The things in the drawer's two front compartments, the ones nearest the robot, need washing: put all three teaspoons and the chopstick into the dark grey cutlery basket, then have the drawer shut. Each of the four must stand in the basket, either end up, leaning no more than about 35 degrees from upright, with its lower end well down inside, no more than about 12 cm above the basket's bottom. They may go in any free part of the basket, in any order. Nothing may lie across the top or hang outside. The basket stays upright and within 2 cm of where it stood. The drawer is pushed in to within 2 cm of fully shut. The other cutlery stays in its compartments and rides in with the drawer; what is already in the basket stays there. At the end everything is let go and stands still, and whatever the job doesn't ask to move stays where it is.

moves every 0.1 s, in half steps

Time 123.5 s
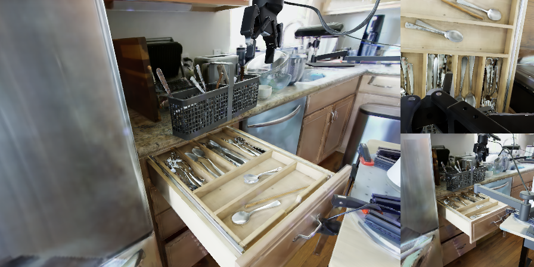C526 R537520386488596475428474436087e647429346

R498518498500492496460
R496536494497484492460
R489574491495468486462
R485596491495454482472
R483614489497446478482
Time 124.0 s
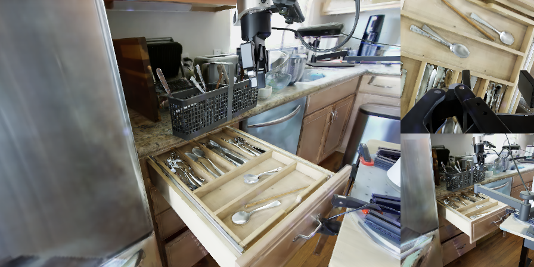C526 R536538383507595471446479418050e633429354

R479614489499442478492
R479608487502442478500
R479602487507440481500
R477588488513440487500
R479578487517440491500
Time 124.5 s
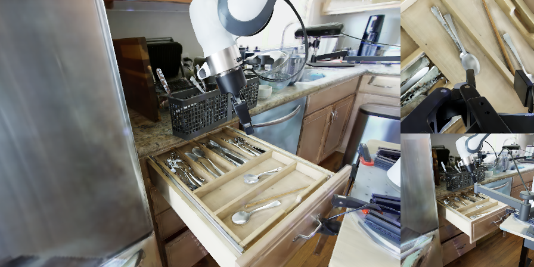C526 R532565379536593490497490400045e605436365

R479588487518444493500
R479606489516448493500
R484604495512462493500
R486584497508476495500
R488548501504486498500
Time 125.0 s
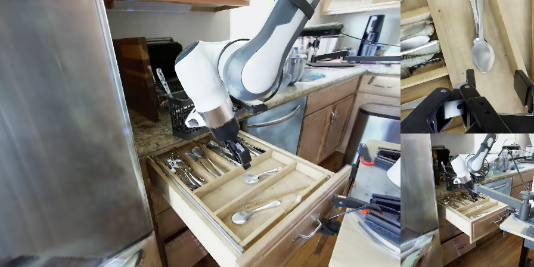C526 R528589376541590514533499406045e589446367

R492534501502490498500
R496514500
R496504502
R498496502
hold
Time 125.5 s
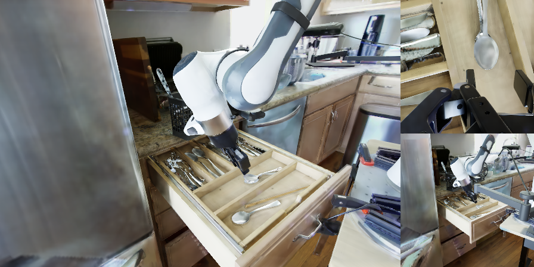C526 R527592376541590516536499407045e586449368

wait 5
R510510505
R521518511
R529532516
R531540518
R527544514
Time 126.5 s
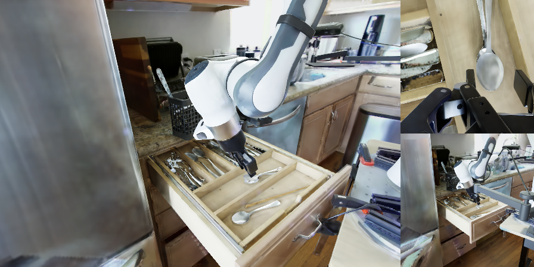C526 R533598379542590516537499407045e586449368

R521544511
R512534505
R508528505
R502516502
R500506500
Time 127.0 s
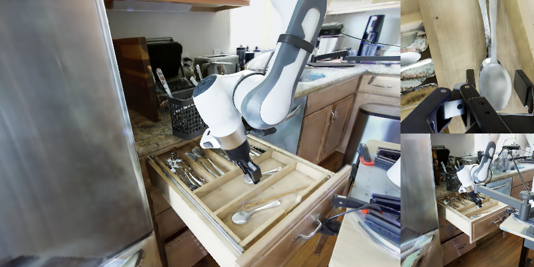C526 R537606380541590516537499407045e583452370

R498500500500500502460
R498500500500500502460
R500502500500500500460
R500502500500500500465
R500502500500500500465
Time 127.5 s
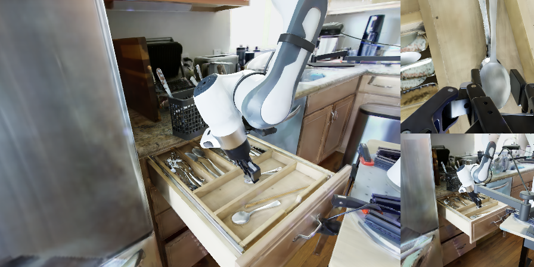C526 R537605380541590516537500407035e583452370

R498502500500500500465
hold
hold
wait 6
R498482500
R496464500
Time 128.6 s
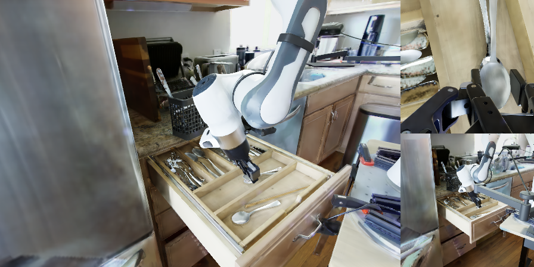C526 R536604380541590516537500407035e585450370

R499426508498500502490
R501402512496502502490
R515398543489508515490
R525410568480514525490
R539424598472520536490
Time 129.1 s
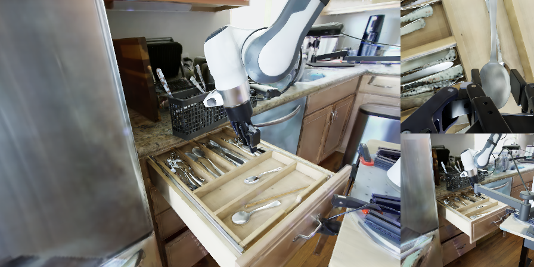C526 R538582392528596504529495404035e603438369

R537430600471520540490
R532430594475520540490
R532426592478520536490
R530418588484518531490
R528414586488518527490
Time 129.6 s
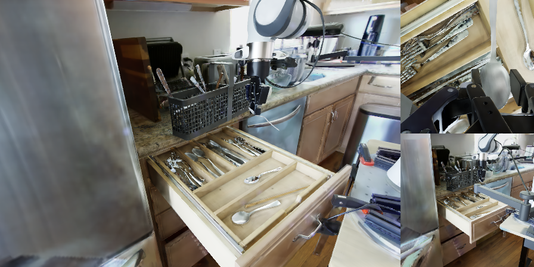C526 R546563420494599484513485402035e623430366

R528410584494516522490
R526408582495516520490
R526404580499518518490
R525402578501516516490
R525402576505516514490
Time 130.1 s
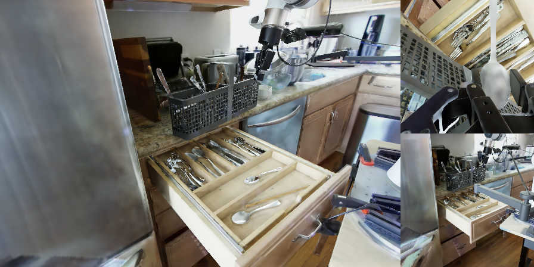C526 R553539444475596487498486401035e633429362

R523402577505516512490
R523404573507516510490
R523404569507516508490
R520420555506514506490
R517434545504510506490
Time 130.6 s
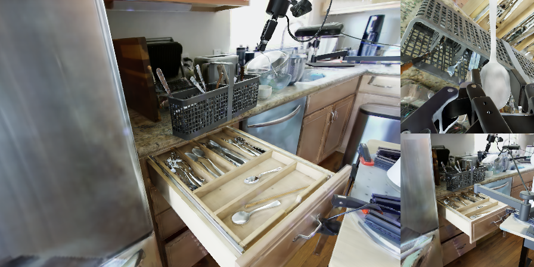C526 R558517463467594498484492402035e636428361

R510456529502506504490
R507466520502504502490
R502484504
R502494498
R502498494
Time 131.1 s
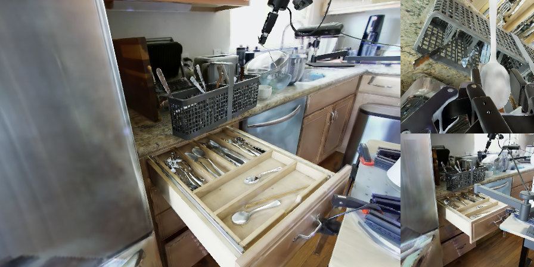C526 R560511468466594501480494402035e636428361

R500494494
R500494496
R500494496
R500496494
R500498496
hold
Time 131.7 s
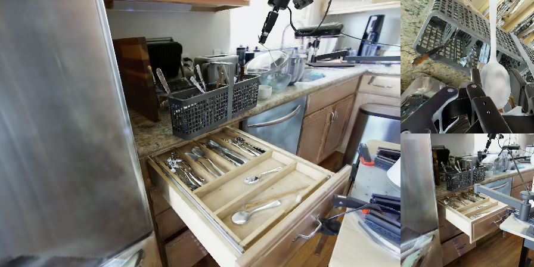C526 R560510467466594501481494402035e636428361

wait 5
R497500508502506506490
R491500517505510512490
R486500533511520519490
R479500544514526525490
R475502550516530529490
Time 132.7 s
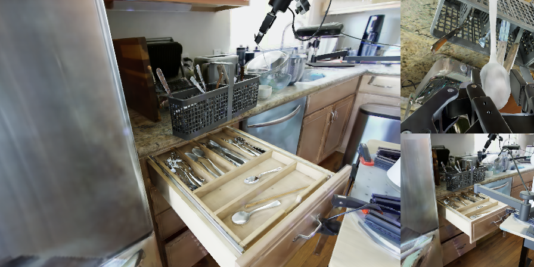C526 R556510475452586515465497406035e637428360

R473502552518530531490
R474502554518530531490
R474504554518530531490
R479526544514522523490
R482548531511516517490
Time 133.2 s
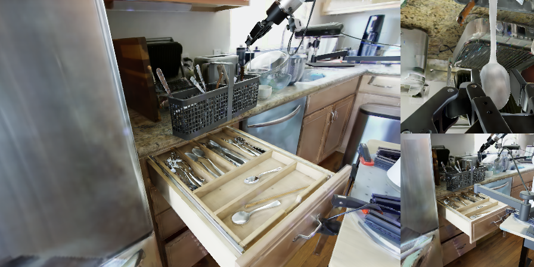C526 R551513487440569540443498418035e634429364

R491564519505508508490
R495564510
R498564504
R498566502
R496562502
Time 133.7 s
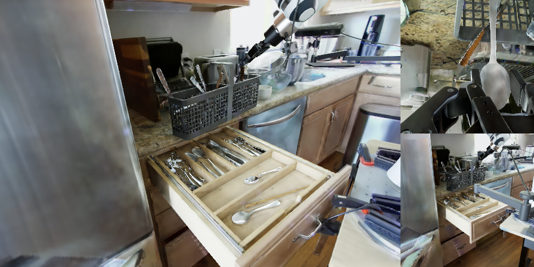C526 R550531488439567543441498419035e626431372

R494554504
R496538506
R498532504
R498528504
R498530504
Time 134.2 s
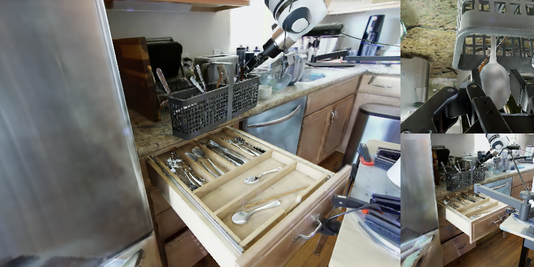C526 R550542488439567543441498419035e621433377

R498528504
R496526504
R496512504
R498504504
R498498504
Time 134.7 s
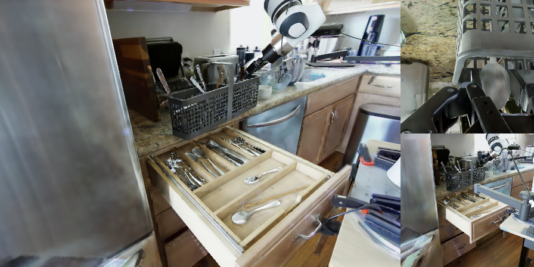C526 R550546489439567543441498419035e619434379

hold
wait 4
R500500500500500500514
R500500500500500500506
R500500500500500500506
R502500500
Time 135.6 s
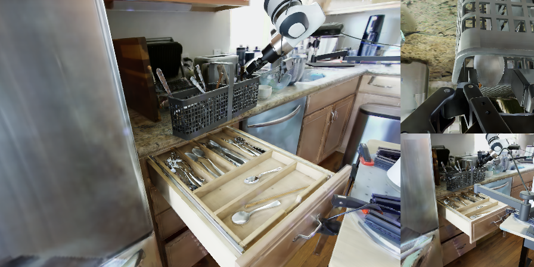C526 R550546489439567543441498419040e619434379

hold
hold
R511488491
R523476484
R550454465492504503481
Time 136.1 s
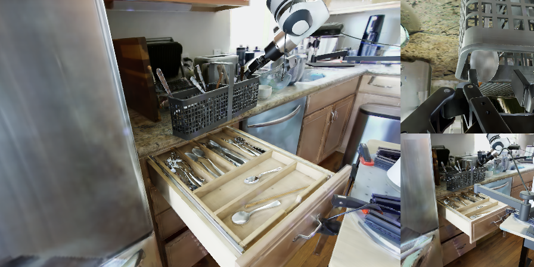C526 R553542487439567543440497420039e622433376

R565442447484508505481
R564456434470514508485
R535482452474512508495
R531498452468514506500
R520498471476512506500
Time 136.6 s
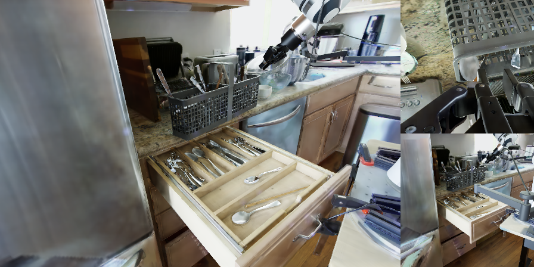C526 R564535476440571536432477431022e636429364

R502518444466514508500
R477548427451526513500
R460580415443526510500
R450578419445528510500
R457580421447530510500
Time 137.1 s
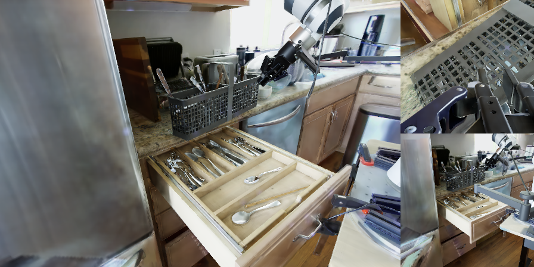C526 R559548457438577517424446464022e635429363

R465578420448532506500
R480566419450536499500
R490558418452538495500
R508550417453538489500
R519546421455538485500
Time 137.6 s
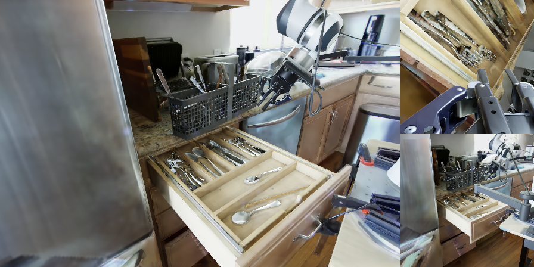C526 R556567434443582499420445525022e629430366

R533538424456538479500
R541530423458540475500
R543532421458540473500
R541538421460538475500
R531556426462538475500
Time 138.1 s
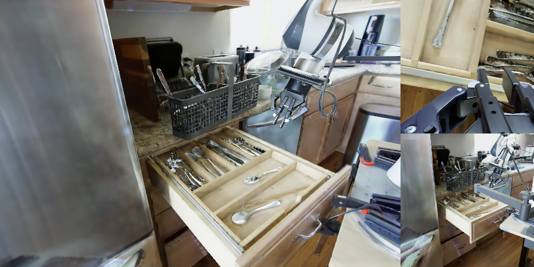C526 R566578413459590483431482570022e629429364

R525568430462538475500
R512572441470530478500
R503564454479524483500
R496544470487518491500
R497532478491510493500
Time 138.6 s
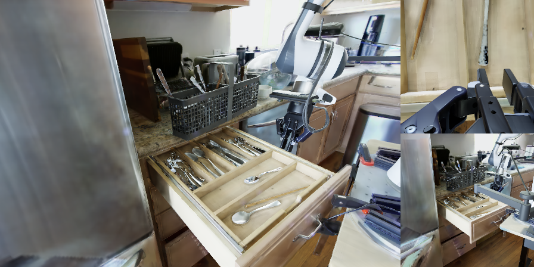C526 R569593401468591472448508585022e617433372

R497512492496506498500
R498504496
hold
hold
hold
R491504493
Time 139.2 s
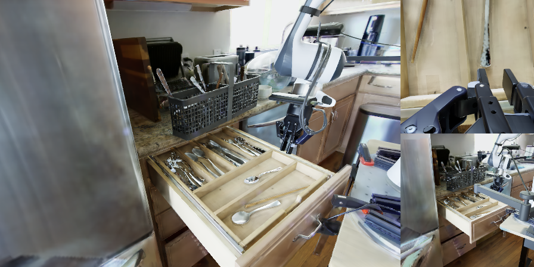C526 R569595400468590471450510586022e615434374

R483512487
R473526482
R471538480
R475542482
R481540485
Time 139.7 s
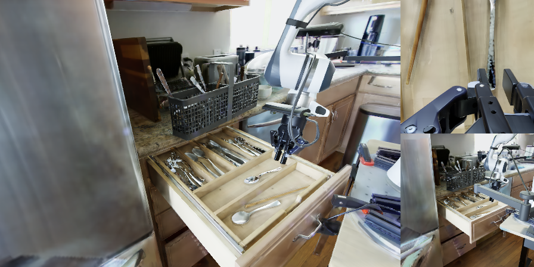C526 R563602395468590471450510586022e607438378

R487530493
R490522495
R494516496
R496514496
R498510498
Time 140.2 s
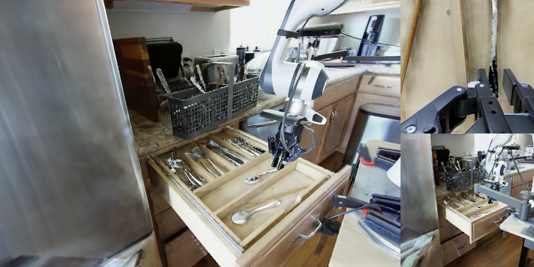C526 R561607393468590471450510586022e601442381

R498506500
R498504498
R498506498
R498506500
R500506500
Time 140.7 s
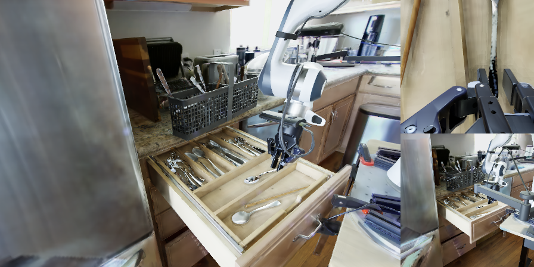C526 R560608393468590471450510586022e600443381

R502506500
R502506500
R502506500500500498478
R502506500500500498478
R502506500500500498481
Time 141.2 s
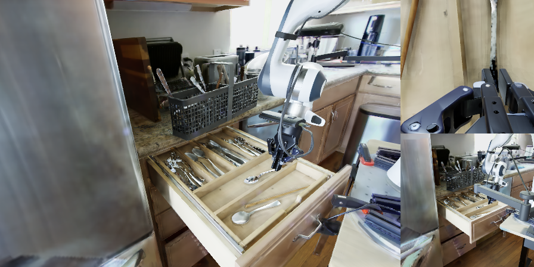C526 R560608393468590471450510586012e600443381

R504504498498500498488
R504504498500500498488
R504504498500500498488
R504504498
R504504498
R504504498
R504504498
R504504498
R504504498
R504504498
R504504498
R504504498
R504486498
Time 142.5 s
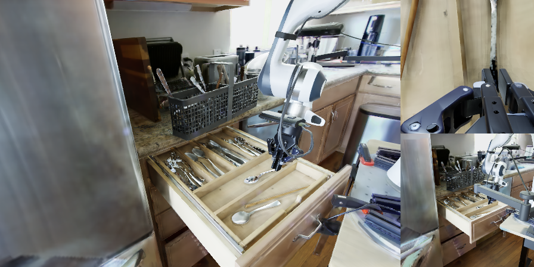C526 R560608393468590471450510586012e602442380

R504468500
R504430504
R501404508502498504490
R500396524515490513490
R497400542525482520490
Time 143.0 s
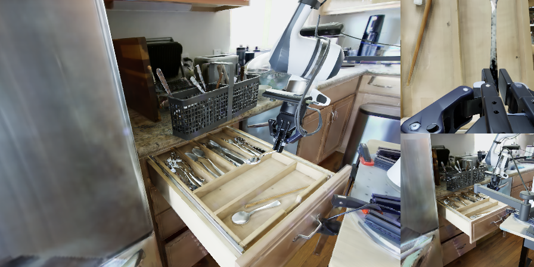C526 R560589397465591477445500583012e618432368

R492410559536478526490
R490414565540474529490
R489418567542472533490
R489416569542472533490
R493414571544470529490
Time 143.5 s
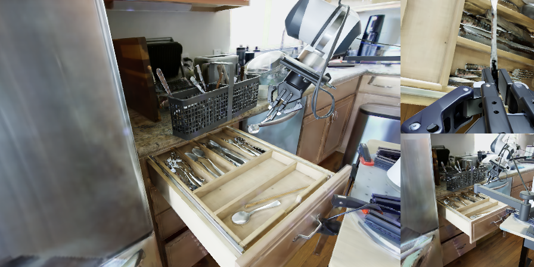C526 R557566416444583499432455557012e637428356

R495412569546468525490
R499412568547468517490
R505412570549468513490
R509412568549468507490
R513412567550468503490
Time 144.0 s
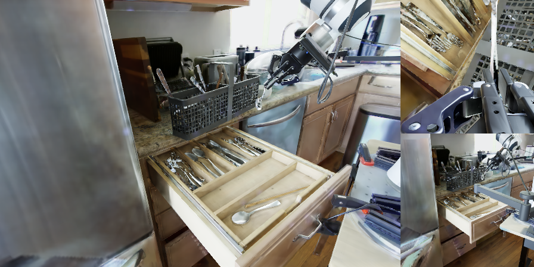C526 R557543434433572516427431506012e649429347

R516416565550470499490
R518418563550470495490
R522418563552472492490
R522418563551472490490
R524424557549474489490
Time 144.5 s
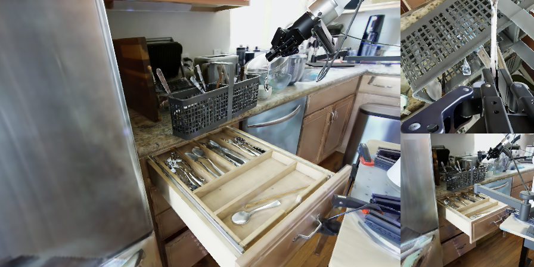C526 R562522452432566531428447454012e655431341

R524428555545478489490
R519440545540482491490
R516450535532484492490
R510468523522490495490
R507472516514494497490
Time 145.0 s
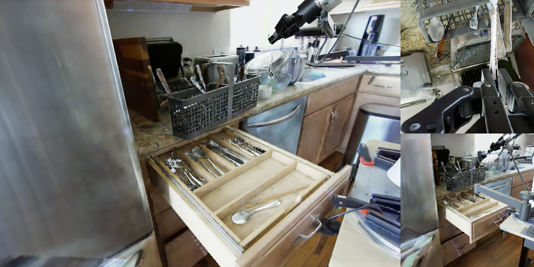C526 R566509462432561540433470432012e657431340

R504488506508496499490
R502492500
R500496498
R500494498
R502494498
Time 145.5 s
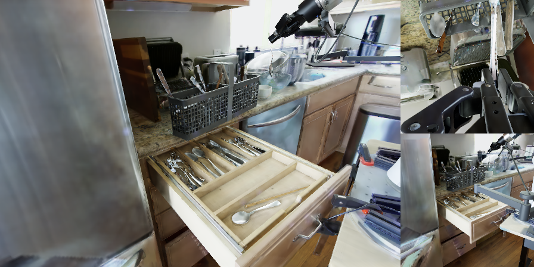C526 R567508462432561540434472430012e658432340

R502494498
hold
hold
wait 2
R491496517504498500490
R482494533510494499490
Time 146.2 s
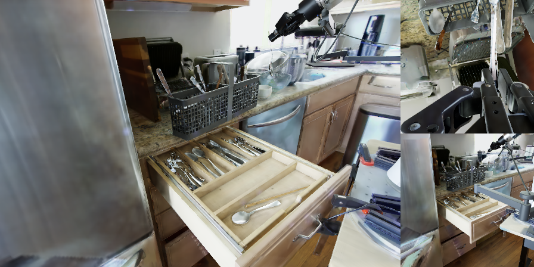C526 R566507464431560541435474429012e657431342

R468492566520488499490
R458492585526484498490
R453488597528484500490
R452488595528484500490
R465516573522488501490
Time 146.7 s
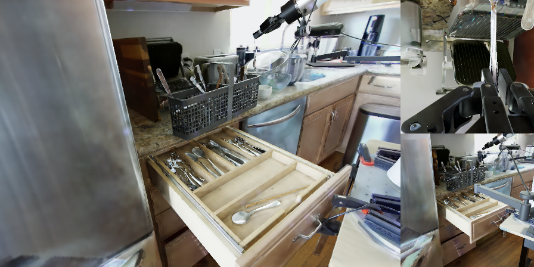C526 R555505485426551544446493416012e645429360

R475546550516492499490
R489570519508496499490
R497568508
R500572502
R500574502
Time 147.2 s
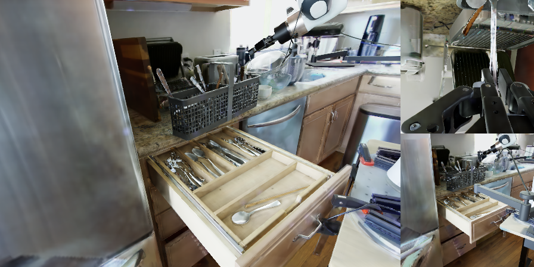C526 R553523489425549544448497415012e633430370

R498572504
R498568504
R500552502
R500540502
R500530502
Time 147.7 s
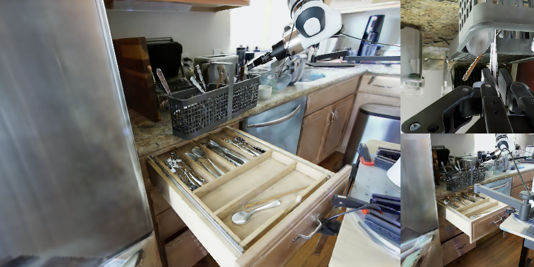C526 R553536489425549544448497415012e626432375

R500534502
R500536502
R500530502
R500514502
R500504502
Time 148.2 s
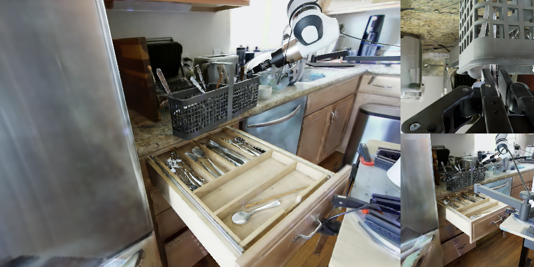C526 R553543489424549544448497414012e622434378

hold
hold
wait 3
R500502500500500500514
R500500500500500500510
R500500500500500500509
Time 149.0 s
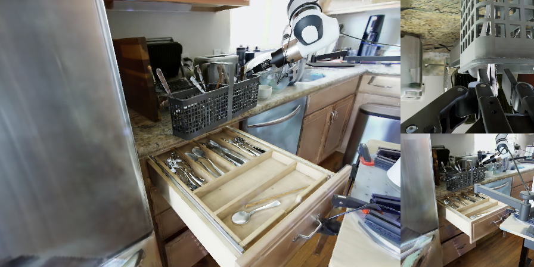C526 R553543489424548544448497415021e622434378

hold
hold
hold
R514492493
R527484484
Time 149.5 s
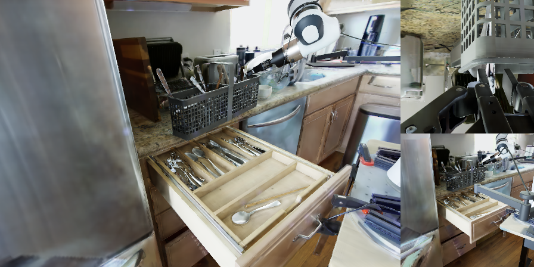C526 R555543488425548544448497415022e623433377

R543472453488502501500
R549468428478506503500
R512494411458512507500
R474522408445516510500
R450542407438516506500
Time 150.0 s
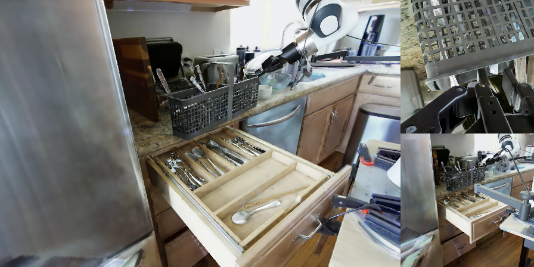C526 R557542468425557534441465427021e636429368

R456532415438518506500
R464528412440518508500
R464530410440518508500
R466532406440520506500
R471534404442522504500
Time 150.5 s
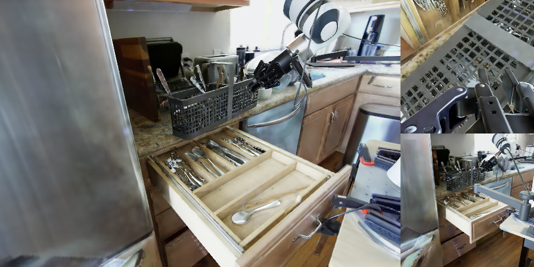C526 R546551444425565513434430471021e635429365

R479536397444526500500
R483536393444528498500
R490538388447530492500
R498542388449532487500
R510546383451534481500
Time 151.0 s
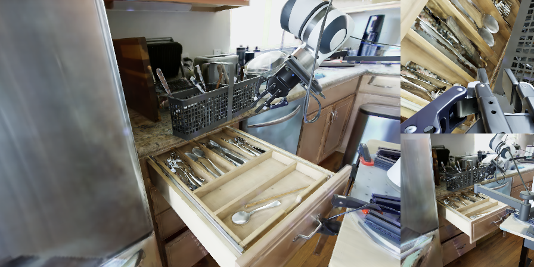C526 R544562415431572498430434528021e635429362

R518546381452534479500
R526546380456534473500
R530546382460534471500
R528550384462534469500
R526556386462534469500
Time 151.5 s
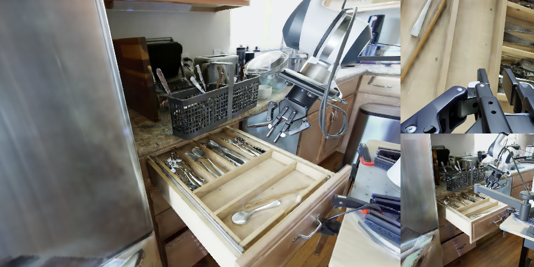C526 R550574386447584487434468568021e634428359

R519566396466534470500
R509570403470534472500
R501564424478528477500
R498556440483522481500
R496538464489518487500
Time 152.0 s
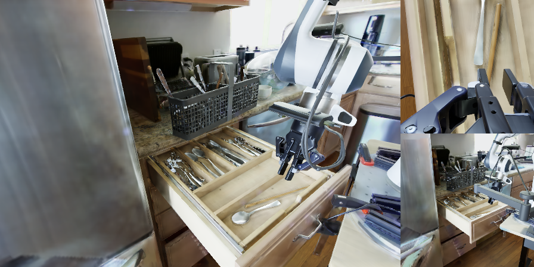C526 R553592362463590477455504589021e613432357

R496528476493512490500
R495512490498506496500
R500504498
hold
hold
